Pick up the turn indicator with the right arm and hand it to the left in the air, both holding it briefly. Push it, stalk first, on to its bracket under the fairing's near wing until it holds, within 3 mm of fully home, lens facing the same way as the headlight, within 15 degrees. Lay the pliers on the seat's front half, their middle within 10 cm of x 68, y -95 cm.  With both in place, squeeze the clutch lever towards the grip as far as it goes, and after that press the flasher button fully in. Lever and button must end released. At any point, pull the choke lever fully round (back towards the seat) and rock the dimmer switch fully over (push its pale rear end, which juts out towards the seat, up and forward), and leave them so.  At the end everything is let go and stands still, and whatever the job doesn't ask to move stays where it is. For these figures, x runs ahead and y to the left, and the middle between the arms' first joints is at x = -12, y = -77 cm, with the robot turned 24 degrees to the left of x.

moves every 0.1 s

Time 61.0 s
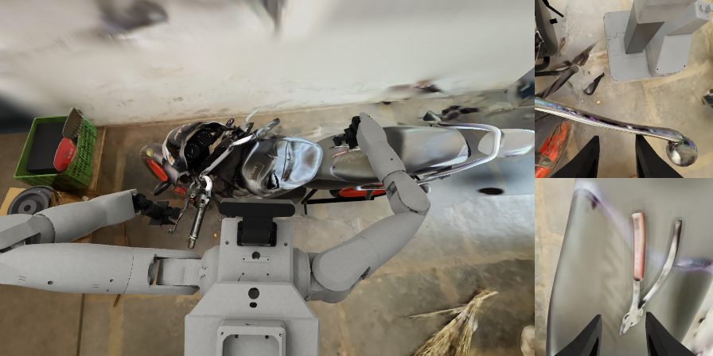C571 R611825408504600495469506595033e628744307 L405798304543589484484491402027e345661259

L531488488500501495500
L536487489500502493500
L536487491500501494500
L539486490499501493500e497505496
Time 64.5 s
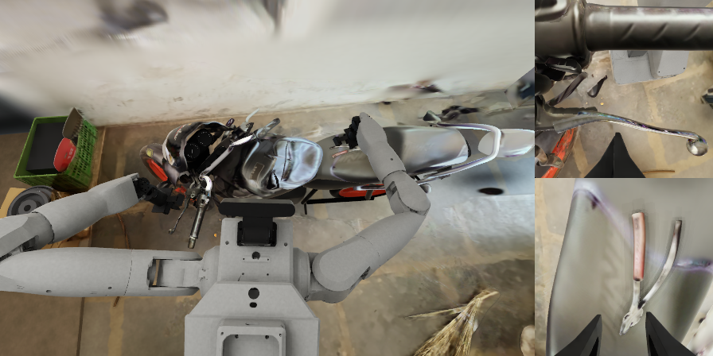C571 R611825408504600495469506595033e628744307 L411786314543589482482489402000e345662258

L518498517502499496500
L511500512501499497500
L509502509e493516502
L509504509
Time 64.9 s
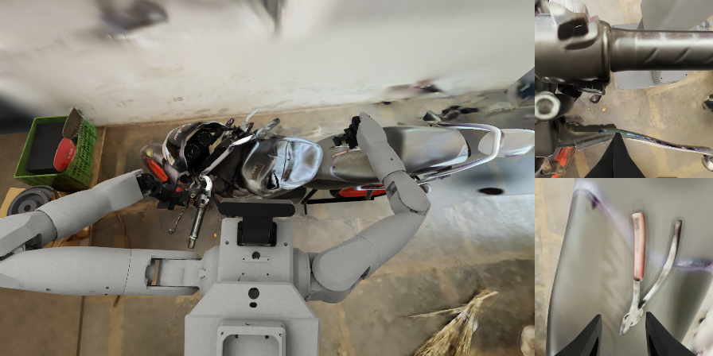C571 R611825408504600495469506595033e628744307 L416785318545587482482489402000e342669260

L511504509502500498500
L509504507
L506504507
L506503507
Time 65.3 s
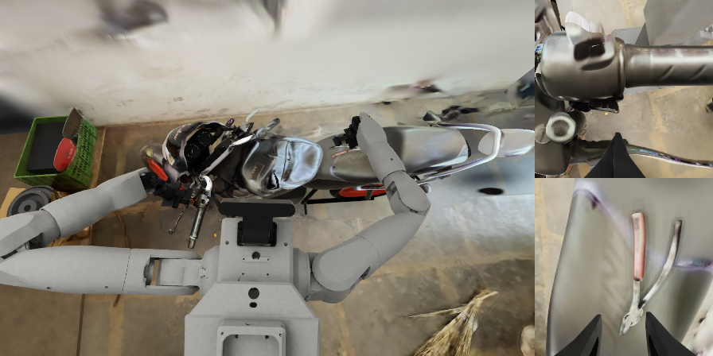C571 R611825408504600495469506595033e628744307 L420786320547587482481490402000e340674262

L506503507502499499500
L507503507
L504502505
L502501504
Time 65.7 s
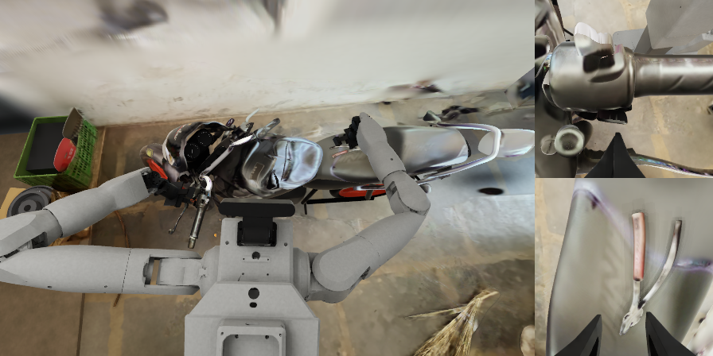C571 R611825408504600495469506595033e628744307 L422787321547586482481490402000e339677262

L500501504
L500501503
L499501503
L500501503
L500500503
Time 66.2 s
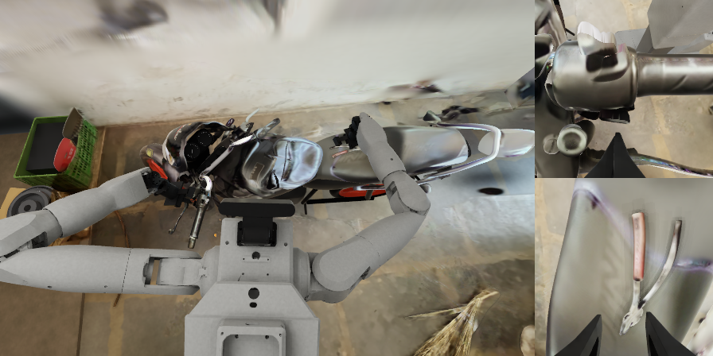C571 R611825408504600495469506595033e628744307 L422787321547586483481491402000e339677263

hold
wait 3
L504500499
L507500498499500499500
L506500498
